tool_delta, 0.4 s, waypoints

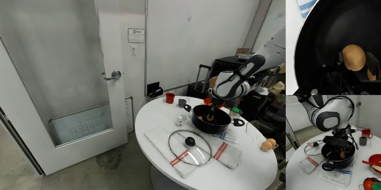R 521 532 691, 0 100 0, -70 0 -71, 39. Camera 602, 1 47 88, 100 -2 0

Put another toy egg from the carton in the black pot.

R499501512500500500461
